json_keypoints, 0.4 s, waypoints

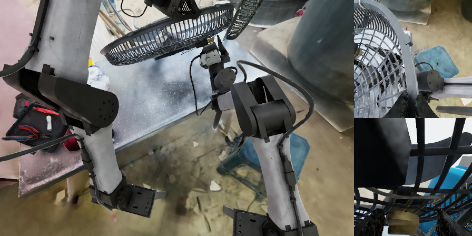R 589 12 151, 86 28 42, 9 -90 43, 49. L 448 58 332, 32 -70 -64, -79 -57 23, 8. Camera 57 -2 557, 42 18 -89, 20 -97 -10
{"right": {"points": [485.6, -21.6, 100.6, 586.1, 43.4, 136.1, 592.1, -18.4, 165.6]}, "left": {"points": [409.7, 141.4, 409.2, 437.3, 49.6, 335.7, 459.4, 65.8, 329.2]}}

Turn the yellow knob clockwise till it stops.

{"right": {"points": [485.5, -24.6, 93.4, 586.5, 41.9, 124.6, 593.0, -19.1, 156.7]}, "left": {"points": [411.9, 141.3, 411.7, 445.4, 51.1, 339.3, 461.3, 62.5, 335.1]}}
